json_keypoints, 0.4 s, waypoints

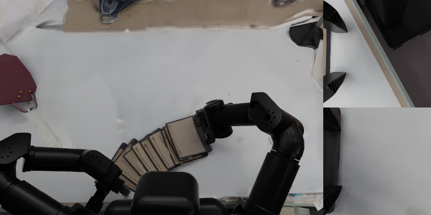R 438 -181 -4, 2 -1 -100, -93 -36 -2, 94. L 192 202 -1, 0 0 -100, 51 86 0, 76. Camera -18 -4 1198, 44 1 -90, -1 -100 -2
{"right": {"points": [434.8, -180.2, 116.2, 491.0, -160.9, -2.7, 384.3, -202.1, -4.8]}, "left": {"points": [192.1, 202.4, 119.1, 216.9, 243.6, -0.9, 167.6, 161.2, -0.9]}}

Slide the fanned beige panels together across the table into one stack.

{"right": {"points": [433.5, -183.5, 113.3, 489.2, -164.0, -5.8, 382.8, -205.2, -7.6]}, "left": {"points": [192.2, 202.6, 118.9, 216.6, 243.4, -1.1, 167.8, 161.7, -1.0]}}
